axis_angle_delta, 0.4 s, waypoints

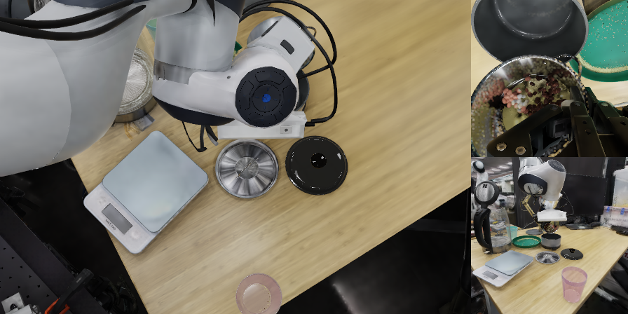R 678 -88 128, 44 42 -79, -69 72 0, 9. Camera 339 -367 861, 24 22 -94, 68 -73 0

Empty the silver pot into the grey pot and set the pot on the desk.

position: -1.0 -0.4 0.0; rotation: 0.79 -0.61 0.05 13.1; gripper: 0.0
